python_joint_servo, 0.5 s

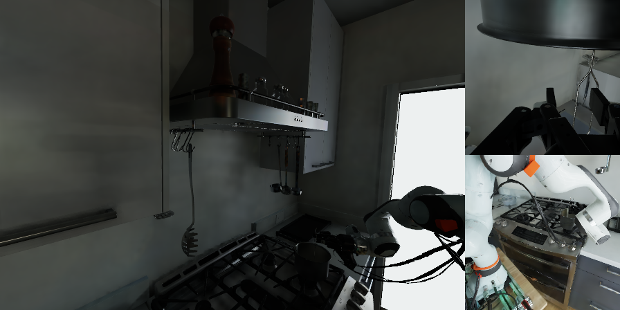R joints -35 20 -1 -121 91 81 -141, 589 -86 223, 51 85 11, -86 52 0, 42. Camera -6 688 703, 89 -45 -9, -45 -89 2
arm.servo_j([-0.612, 0.345, -0.020, -2.104, 1.591, 1.418, -2.456])
arm.gripper.move(0.042)

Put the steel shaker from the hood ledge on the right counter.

arm.servo_j([-0.650, 0.044, -0.048, -2.220, 1.614, 1.451, -2.266])
